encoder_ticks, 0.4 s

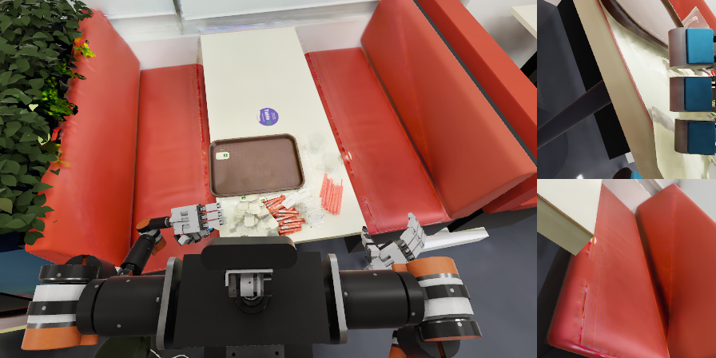R joints 87 -84 29 67 -96 -129 -30, 284 -482 63, 78 -1 -63, -1 100 -3, 142, tips -102 -34 149, -164 -200 127, -135 -219 125, -105 -237 123. L joints -99 -79 -77 53 -125 -100 -32, 348 166 2, 44 -45 -77, 37 -69 62, 25, tips -100 68 134, -96 110 132, -65 118 126, -37 128 117. Camera -94 -22 1142, 50 -3 -87, -3 -100 2
3034,1091,2376,2816,950,575,1701,142,-102,-34,149,-164,-200,127,-135,-219,125,-105,-237,123,926,1153,1173,2654,623,910,1684,25,-100,68,134,-96,110,132,-65,118,126,-37,128,117

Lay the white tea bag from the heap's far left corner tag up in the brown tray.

3034,1091,2376,2816,950,575,1701,142,-102,-34,149,-164,-200,127,-135,-219,125,-105,-237,123,914,1142,1180,2639,630,911,1688,19,-99,69,133,-90,100,126,-62,113,122,-34,123,112
